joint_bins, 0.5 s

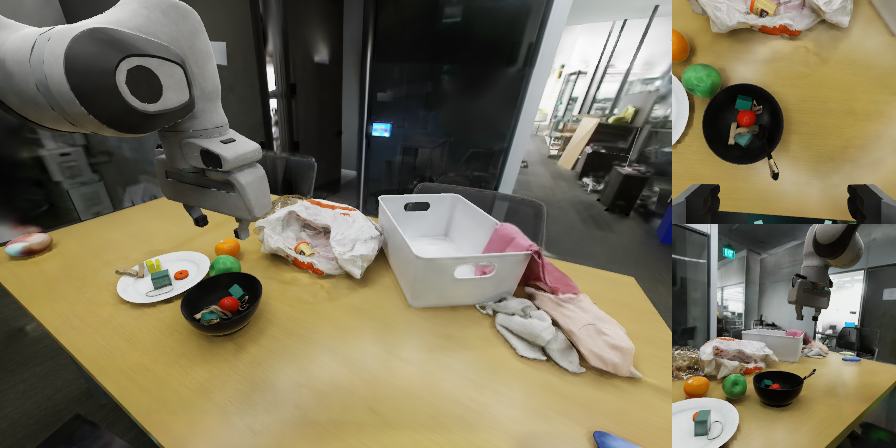R joints 0 -25 0 -154 1 132 50, 394 7 279, 6 1 -100, -8 -100 -1, 78. Camera 102 -313 477, 83 33 -45, 37 -93 0

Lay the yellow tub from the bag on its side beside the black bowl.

127 175 132 159 119 154 151 255
